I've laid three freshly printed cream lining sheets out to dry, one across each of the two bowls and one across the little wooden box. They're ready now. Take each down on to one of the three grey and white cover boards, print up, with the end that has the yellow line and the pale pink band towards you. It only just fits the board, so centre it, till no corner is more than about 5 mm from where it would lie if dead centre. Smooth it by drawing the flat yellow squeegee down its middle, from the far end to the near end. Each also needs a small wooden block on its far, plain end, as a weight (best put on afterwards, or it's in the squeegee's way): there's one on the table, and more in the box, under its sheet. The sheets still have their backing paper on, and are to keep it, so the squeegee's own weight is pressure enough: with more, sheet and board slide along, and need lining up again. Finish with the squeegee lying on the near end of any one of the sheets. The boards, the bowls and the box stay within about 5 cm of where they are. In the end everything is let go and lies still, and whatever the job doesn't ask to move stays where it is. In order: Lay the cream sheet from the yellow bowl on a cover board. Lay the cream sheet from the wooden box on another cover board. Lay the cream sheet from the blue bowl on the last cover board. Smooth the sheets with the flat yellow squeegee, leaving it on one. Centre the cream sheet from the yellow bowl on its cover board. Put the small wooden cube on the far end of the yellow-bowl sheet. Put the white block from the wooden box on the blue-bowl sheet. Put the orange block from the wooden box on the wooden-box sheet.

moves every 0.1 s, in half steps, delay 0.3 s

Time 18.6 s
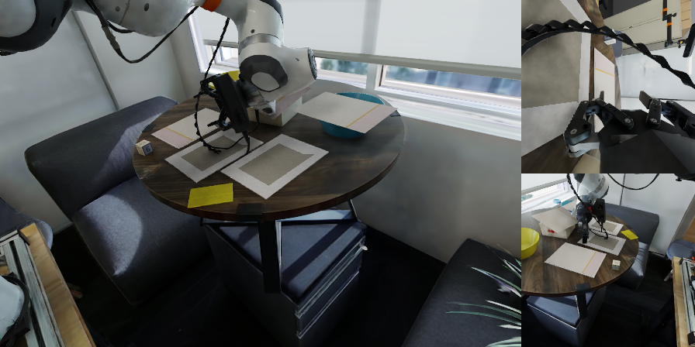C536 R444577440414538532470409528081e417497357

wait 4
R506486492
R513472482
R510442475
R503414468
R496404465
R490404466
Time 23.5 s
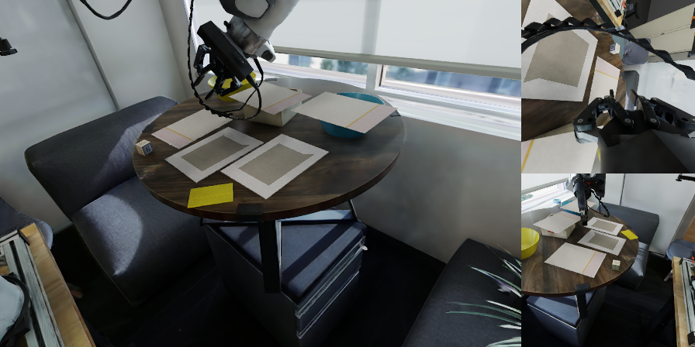C536 R450561436430570515436429530042e407483357

R502484487482488453500
R499484484482488453500
R499484484482490453500
R498486482482490453500
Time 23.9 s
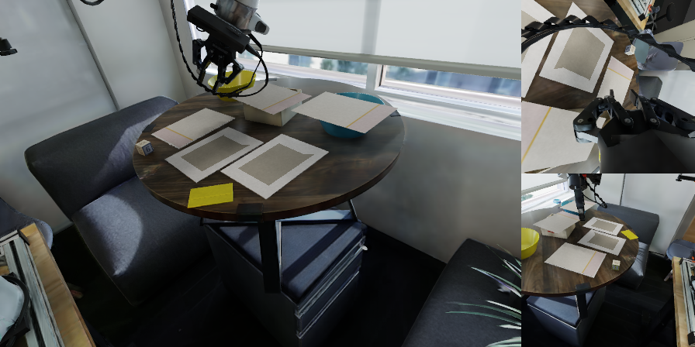C536 R454559437450586503417451527042e400478358

R498486482482490453500
R497486480483490451500
R497486480485490452500
R497488480485488452500
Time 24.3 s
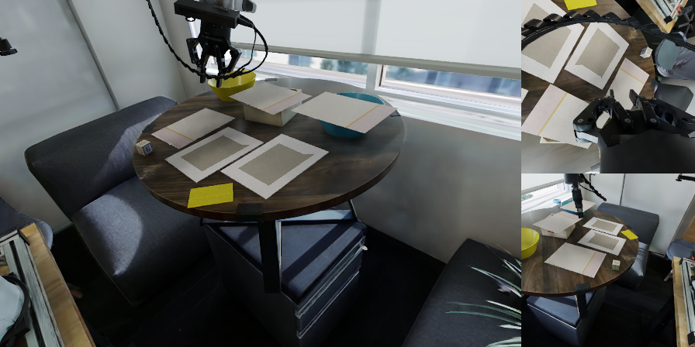C536 R458557437477597489404480521042e391472359

R498488479487488453500
R499492477488488452500
R499494477489488453500
R499496477492486453500
